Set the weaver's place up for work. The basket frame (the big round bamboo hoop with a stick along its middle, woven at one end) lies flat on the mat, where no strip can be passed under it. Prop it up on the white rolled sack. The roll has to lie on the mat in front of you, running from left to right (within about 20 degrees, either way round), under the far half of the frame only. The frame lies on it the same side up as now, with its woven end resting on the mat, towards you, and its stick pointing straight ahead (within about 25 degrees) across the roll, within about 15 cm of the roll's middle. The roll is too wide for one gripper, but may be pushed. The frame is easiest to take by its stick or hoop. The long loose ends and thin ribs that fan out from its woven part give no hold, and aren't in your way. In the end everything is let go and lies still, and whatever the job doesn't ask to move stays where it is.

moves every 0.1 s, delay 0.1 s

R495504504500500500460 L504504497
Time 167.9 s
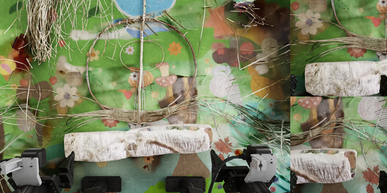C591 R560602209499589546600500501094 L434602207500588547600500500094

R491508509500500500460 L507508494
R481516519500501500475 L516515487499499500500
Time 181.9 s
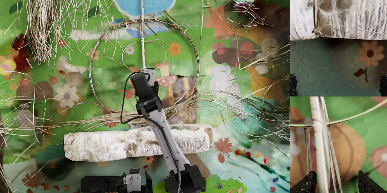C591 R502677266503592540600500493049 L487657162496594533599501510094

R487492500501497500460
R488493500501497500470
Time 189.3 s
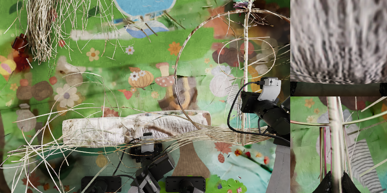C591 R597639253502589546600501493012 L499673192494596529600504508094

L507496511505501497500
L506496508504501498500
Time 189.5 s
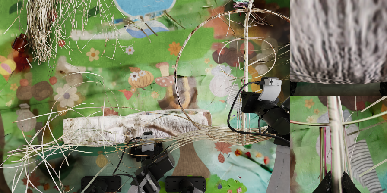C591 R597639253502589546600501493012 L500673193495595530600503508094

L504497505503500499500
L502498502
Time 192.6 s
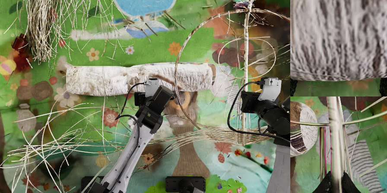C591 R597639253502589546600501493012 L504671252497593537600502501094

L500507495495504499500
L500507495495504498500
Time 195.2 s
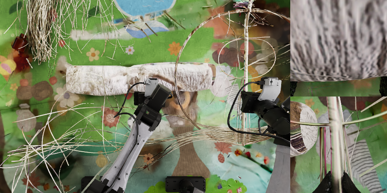C591 R597639253502589546600501493012 L503674250499595531600502497094

L481466471504498498500
R496501498 L467449473507498497500
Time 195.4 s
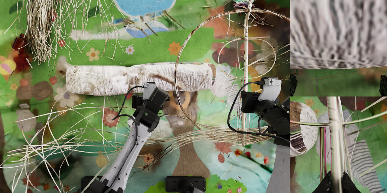C591 R597639253502589546600501493012 L500676245497596528600504498094

R492501497 L456439480510498496500
R481502493 L446435486511497496500
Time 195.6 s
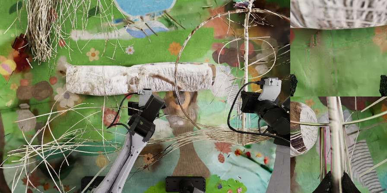C591 R597639253502589546600501493012 L495671238497596527600504498094

R472503489501500499490 L438438488511497497500
R457498486503501498490 L437443485509499498500
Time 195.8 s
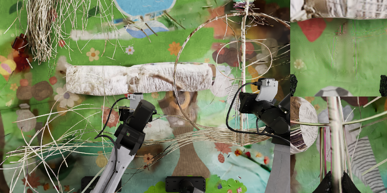C591 R595643251501590543600503493012 L486663235498595531600502502094

R448485487508501497490 L437448479507501500500
R443477488511502496490 L437450476506502501500
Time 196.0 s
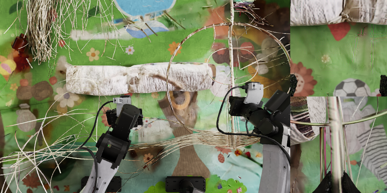C591 R588648247499592538600504494012 L475655233498594535600500505094

R442478488512503495490 L436451473505502501500
R442484486511504496490 L436452470504503501500
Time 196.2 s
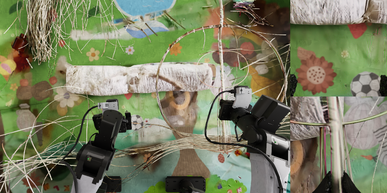C591 R577646243499591540600503496012 L465647230498593537600500507094

R441490485510504497490 L437453469504503501500
R443492484509505497490 L439455467503504502500
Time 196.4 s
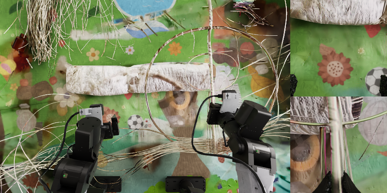C591 R566646240499591542600502498012 L453640226497592540600500510094

R444492485510506497490 L441456467503505502500
R444491485510507498490 L443454469504505501500
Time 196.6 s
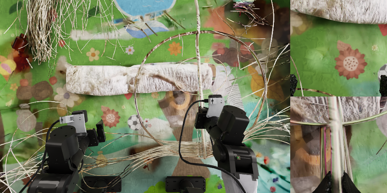C591 R555647236499591542600501500012 L442635222495592540599500512094

R444492485510508498490 L445448472506506501500
R445492484510508499490 L454450475506506501500
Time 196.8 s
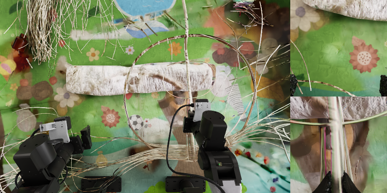C591 R544648232500590543600500501012 L431630217495592540599499514094

R446494483510509499490 L464455477506508502500
R447494483510509499490 L479466482505508502500
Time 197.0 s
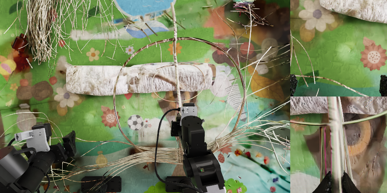C591 R533649229501590544600498502012 L422623214494591541599499516094

R447494483510509499490 L487474486504508501500
R447495483510510500490 L497481491504507501500
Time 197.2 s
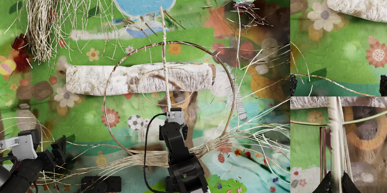C591 R522649225501589545600497502012 L417620211495591542599499514094

R448498483509510500490 L501485495504506501500
R448501483508510500490 L503488498503505501500
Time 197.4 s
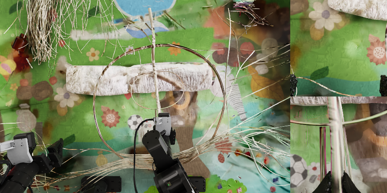C591 R512649221501588548600497503012 L416618210496591542599499512094

R447503485507510499490 L502488499504503502500
R447500487507510499490 L501487500504502502500
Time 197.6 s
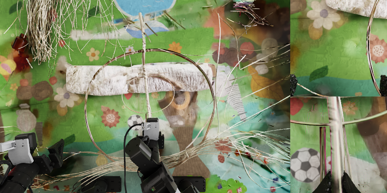C591 R502651217502587549600497502012 L417619210497591542599498511094

R448499487508510499490 L501487501505502502500
R460506488507509499490 L501488500504502502500
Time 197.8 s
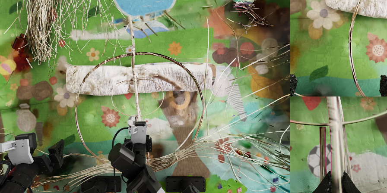C591 R491652214502587550600497502012 L417618210497591542599499510094

R471515489506509498490 L500490500504501501500
R490524495505508498490 L500492499503501501500
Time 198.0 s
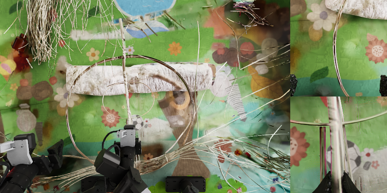C591 R482654211502586551600497501012 L417617210497590543600499509094

R499529502506507498490 L500494499
R503525505507506500490 L500497499
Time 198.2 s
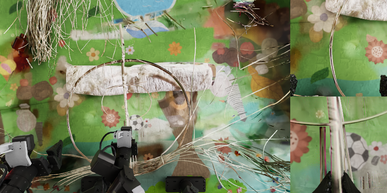C591 R480659209504586550600496498012 L417616210497589545600499508094

R505525505507505499490
R504521504506503499490
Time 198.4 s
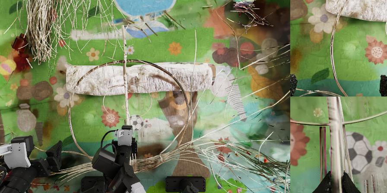C591 R480663209505586551600496496012 L417615210497589545600500508094

R503518504506503499490
R503510503506502499490
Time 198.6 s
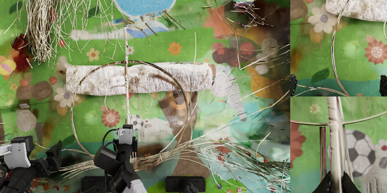C591 R480667210506586551600496496012 L417615210497589545600500508094

R504505503505502499490
R505502502505502498490
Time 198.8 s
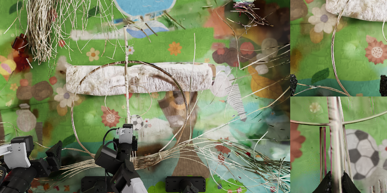C591 R480668210505586551600497496012 L417615210497589545600500508094

R506502501505502498490
R506502500504502497490
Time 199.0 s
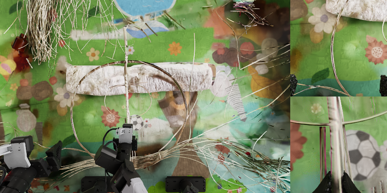C591 R479668210504585552600498496012 L417615210497589545600500508094

R507502500504502497490
R506501500503502498490
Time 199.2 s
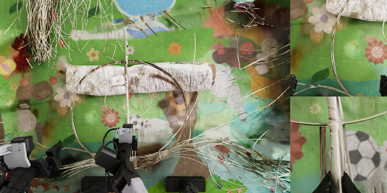C591 R480669210505585553600497495012 L417615210497589545600500508094

R504501500503502498490
R502500501
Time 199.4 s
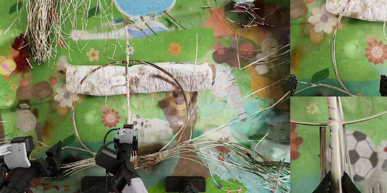C591 R481669210507584554600496494012 L417615210497589545600500508094

hold
hold
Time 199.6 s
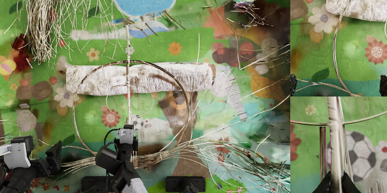C591 R481669210508583555600495494012 L417615210497589545600500508094

hold
hold
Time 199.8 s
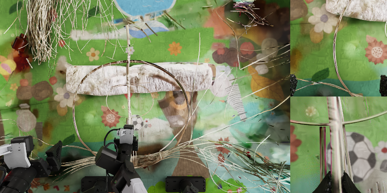C591 R481669210508583555600495493012 L417615210497589545600500508094

hold
R500500500499500500540
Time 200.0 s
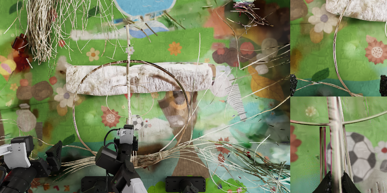C591 R481669210508583555600495493012 L417615210497589545600500508094

R500500500499500500540
R500500500499499500532
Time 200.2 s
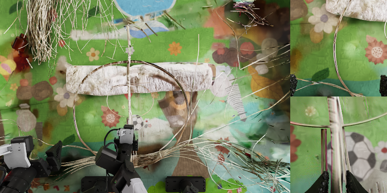C591 R481669210508583555600495493036 L417615210497589545600500508094

R500500500499499501505
hold
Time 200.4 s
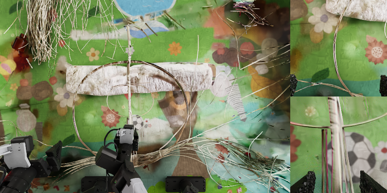C591 R481669210508583556600495493053 L417615210497589545600500508094

hold
hold
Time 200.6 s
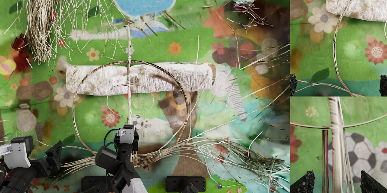C591 R481669211508583556600495493054 L417615210497589545600500508094

R499500498
R499500498
R499500498
R500494497
R500487495
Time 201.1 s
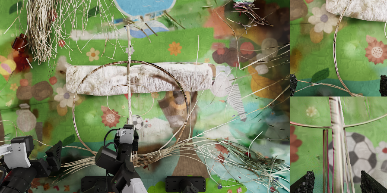C591 R481669210507583555600496493054 L417615210497589545600500508094

R502472492
R504456489
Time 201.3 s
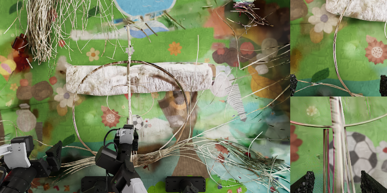C591 R481669210507583555600496494054 L417615210497589545600500508094

R514443488
R523438487
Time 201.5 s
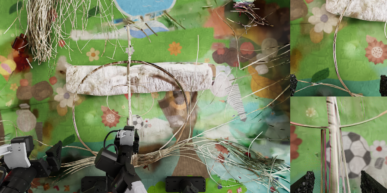C591 R482664209507583555600496494054 L417615210497589545600500508094

R537443485
R546450485498500497500
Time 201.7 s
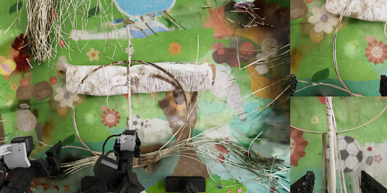C591 R484654208504582557600499494054 L417615210497589545600500508094

R549458486497500496500
R549465486497500495500
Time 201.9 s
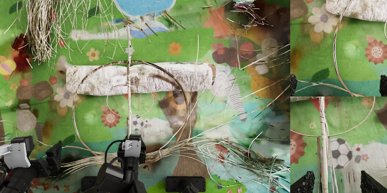C591 R489645207503582558600501494054 L417615210497589545600500508094

R539476486496499495500
R531484486496499495500
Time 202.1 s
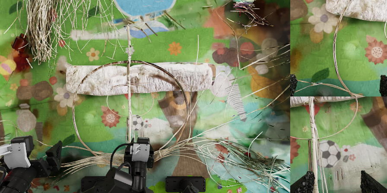C591 R496639206504581558600500493054 L417615210497589545600500508094

R521493489496499495500
R514498491496499496500
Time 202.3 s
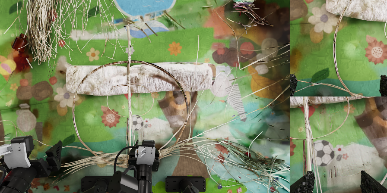C591 R499636205505582557600499493054 L417615210497589545600500508094

R509499493497499497500
R508498494498499498500
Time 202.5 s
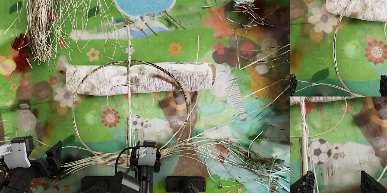C591 R500636204506582556600497493054 L417615210497589545600500508094

R507498495
R507497495
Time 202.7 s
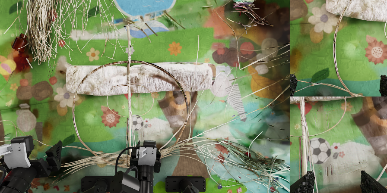C591 R501636204506583556600497494054 L417615210497589545600500508094

R506498496
R504499497
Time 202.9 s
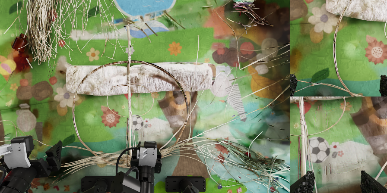C591 R501636203506583556600497494054 L417615210497589545600500508094

R502500498
hold
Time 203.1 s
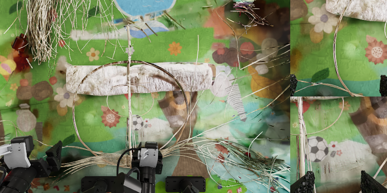C591 R502636203507583555600496494054 L417615210497589545600500508094

hold
hold
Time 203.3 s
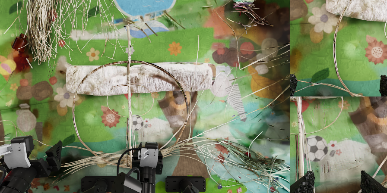C591 R502636203507583555600496494054 L417615210497589545600500508094

hold
hold
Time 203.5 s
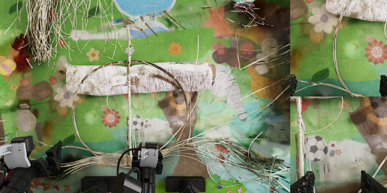C591 R502636203507583555600496494054 L417615210497589545600500508094

hold
hold
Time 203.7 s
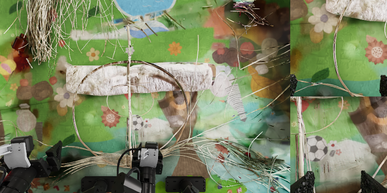C591 R502636203507583555600496494054 L417615210497589545600500508094

hold
hold
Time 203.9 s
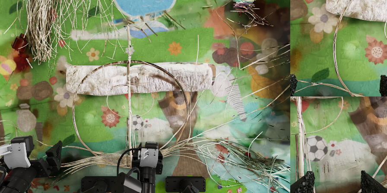C591 R502636203507583555600496494054 L417615210497589545600500508094

hold
hold
